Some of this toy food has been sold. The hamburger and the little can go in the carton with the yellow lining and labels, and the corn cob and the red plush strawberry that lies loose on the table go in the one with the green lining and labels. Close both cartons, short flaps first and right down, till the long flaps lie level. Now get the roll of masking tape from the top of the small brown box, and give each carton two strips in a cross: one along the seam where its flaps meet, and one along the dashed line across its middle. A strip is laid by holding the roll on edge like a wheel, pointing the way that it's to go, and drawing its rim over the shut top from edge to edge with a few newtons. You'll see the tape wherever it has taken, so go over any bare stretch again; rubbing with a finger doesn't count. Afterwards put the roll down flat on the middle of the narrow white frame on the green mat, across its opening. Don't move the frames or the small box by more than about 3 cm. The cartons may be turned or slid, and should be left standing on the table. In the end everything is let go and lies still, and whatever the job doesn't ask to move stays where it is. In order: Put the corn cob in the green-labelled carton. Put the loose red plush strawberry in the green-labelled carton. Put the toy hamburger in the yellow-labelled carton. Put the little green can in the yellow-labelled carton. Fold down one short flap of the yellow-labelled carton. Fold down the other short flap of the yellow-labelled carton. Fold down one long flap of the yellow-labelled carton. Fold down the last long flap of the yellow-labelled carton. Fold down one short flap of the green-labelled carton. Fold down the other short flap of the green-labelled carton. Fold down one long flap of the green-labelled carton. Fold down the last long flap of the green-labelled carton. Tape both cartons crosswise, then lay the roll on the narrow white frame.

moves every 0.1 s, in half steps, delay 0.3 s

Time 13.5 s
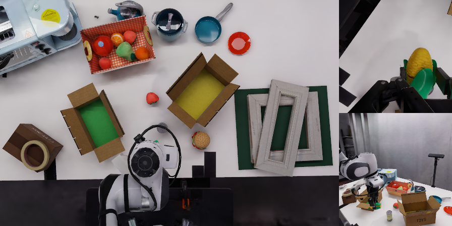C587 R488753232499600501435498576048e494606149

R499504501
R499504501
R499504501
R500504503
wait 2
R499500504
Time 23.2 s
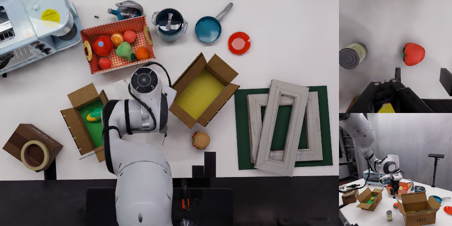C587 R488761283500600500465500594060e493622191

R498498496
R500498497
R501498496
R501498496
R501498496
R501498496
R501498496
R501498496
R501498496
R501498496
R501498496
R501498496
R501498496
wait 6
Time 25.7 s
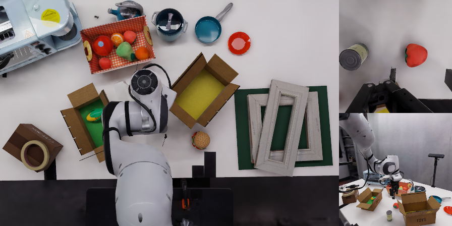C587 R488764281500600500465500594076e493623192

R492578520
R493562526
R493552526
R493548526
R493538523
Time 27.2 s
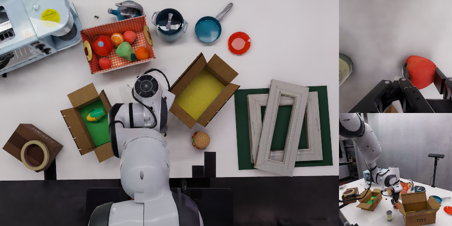C587 R488784282500600500465500594040e492634203

R496510502
R496510502
R496510502
R496510502
R496466502
R496422502
R493378499
R490342493
R467334470497498500490
R447340449496498499490
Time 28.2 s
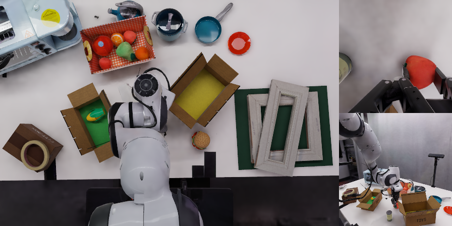C587 R487781284500600500466500594040e492632202

R455388443
R470434446
R495470455
R508488464
R510490471
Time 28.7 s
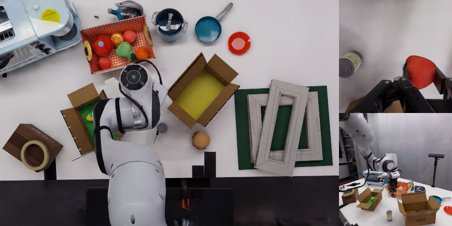C587 R479757283500600500465500594039e491621190

R510486477
R509484481
R508484485
R507488490
R503494494
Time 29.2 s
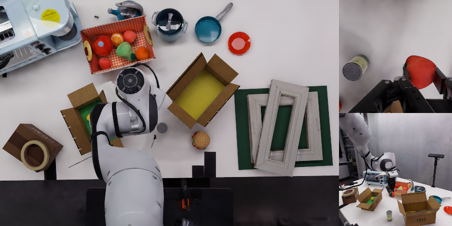C587 R480757280500600499465501594039e491619187

hold
R499504501
R497504503
R499504504
R499504504
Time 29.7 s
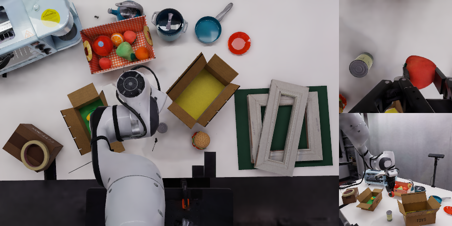C587 R481754278501600499465501594039e491618185

R499504504
R499504504
R499504504
R499504504
R499504504
R499504504
R497502506
R497502506
R497500506
R497500506
R499500504
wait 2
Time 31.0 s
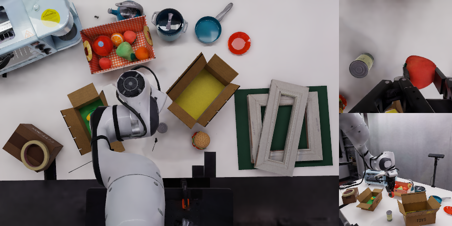C587 R481755278501600499465502594039e491618185

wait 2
R477472484497498500490
R453444468
R431444454496496499490
R419450440497494497490
R420466430497494497490
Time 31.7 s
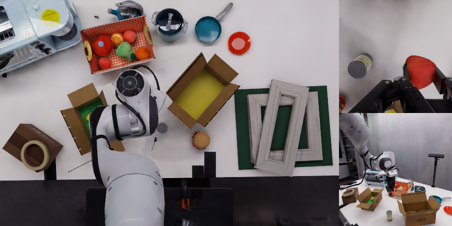C587 R479755278501600498465502593039e491618185

R423482422497496497490
R428490419
R431492418497498497490
R431490421497496497490
R430490423
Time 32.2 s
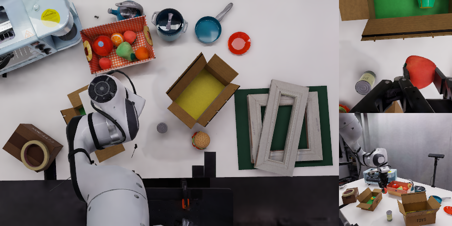C587 R461749270501600496462504592039e487615179

R430492423497498497490
R432508417494496497490
R435522417493496496490
R444530422493496496490
R460552440496496496490
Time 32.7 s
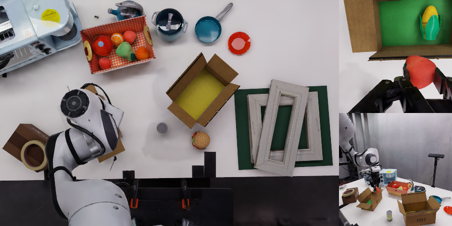C587 R447748262501600496460505592039e484614176

R477574454
R487590469499498499490
R498602479499498499490
R502608486499496499490
R505608488
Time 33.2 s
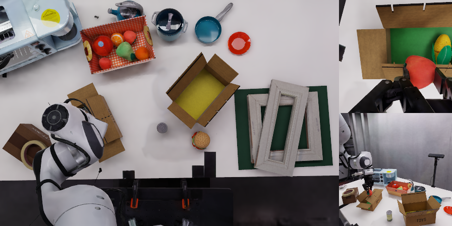C587 R437757250504600492458509590039e481615177

R504592493
R500500500
R500500500
R501496499
R503496497
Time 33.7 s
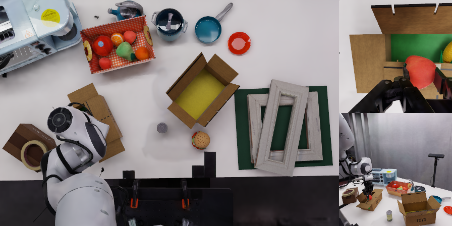C587 R436765249504600491457510590039e479619183

R503496497
R516458503501500501490
R527420511503500503490
R553422521506500503490
R575436527504498504490
R589462527504496504490
R597484521502496504490
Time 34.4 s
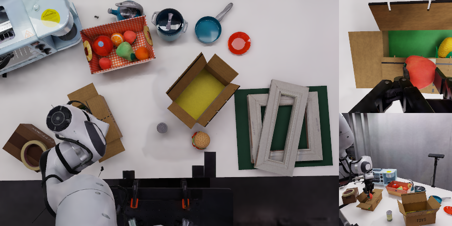C587 R438761252504600493458508590039e480618182

R599496519502496504490
R594498521503496506490
R590498525505496507490
R588500528506496508490
R586504530506496508490
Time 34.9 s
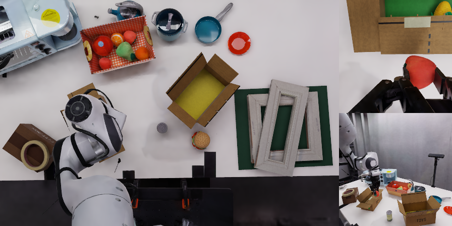C587 R453755261504600496458506590039e485615179

R573530523505496507490
R559556518505496507490
R545574513503496506490
R526590507503496506490
R514598502502496504490
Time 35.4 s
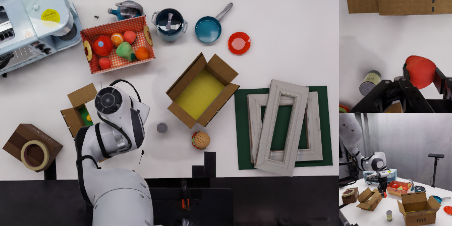C587 R471757268502600498458502591039e489616182

R506602500
R503588503
R505574507
R506552511
R508538510503494500490
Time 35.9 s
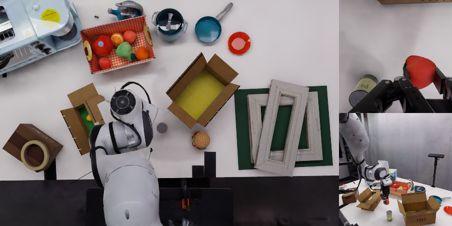C587 R473774267500600498458502591039e490623191

R508526510503494500490
R507520507503494500490
R507516507504494498490
R509516505504494498490
R509512505504494498490
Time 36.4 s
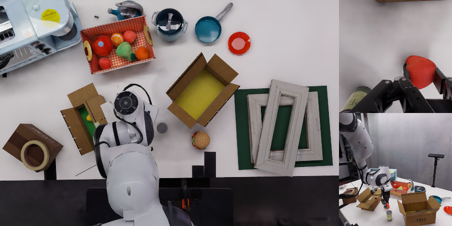C587 R473782268500600498458502591039e489628197

R509508505504494498490
R509504505504494498522
R509504505504494498522
R509504505504494498522
R509504505503494497514
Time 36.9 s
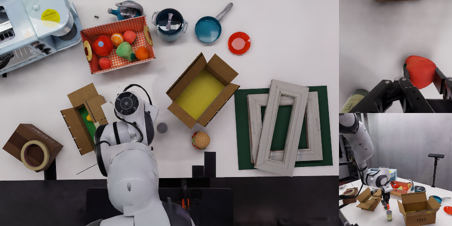C587 R473784268499600498458501591039e489629199

R509502502501496499505
R504500501
hold
hold
hold
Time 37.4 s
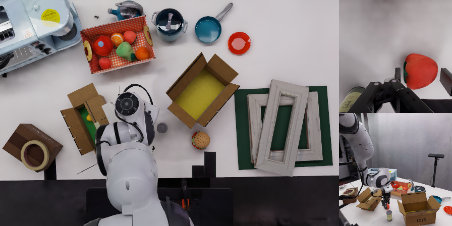C587 R474784269500600499456501590061e488629199

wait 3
R499454499
R499410499
R500368497
R499338489
R482338473499500499460
R464350456498500496460
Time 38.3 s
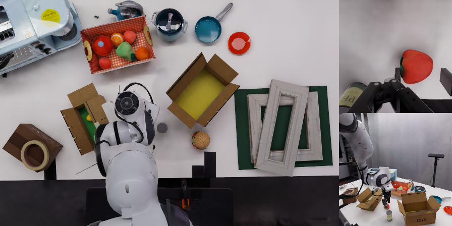C587 R474780271500600501456500590061e488627196

R440402438501500490460
R426450427502502486460
R427484429503504484463
R429504430502504483472
R432506438505506483483
